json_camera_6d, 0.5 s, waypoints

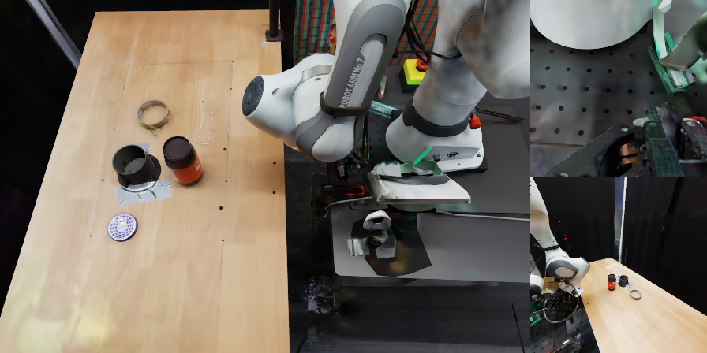R 219 -31 788, 72 30 63, 1 90 -44, 11. Camera 747, -1 -44 -90
{"arm": {"position": [0.219, -0.031, 0.788], "rotation": [0.699, -0.321, -0.639, 0.014, 0.899, -0.437], "gripper": 0.011}}

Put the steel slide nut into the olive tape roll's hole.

{"arm": {"position": [0.095, -0.096, 0.696], "rotation": [0.732, -0.312, -0.605, 0.018, 0.898, -0.440], "gripper": 0.000}}
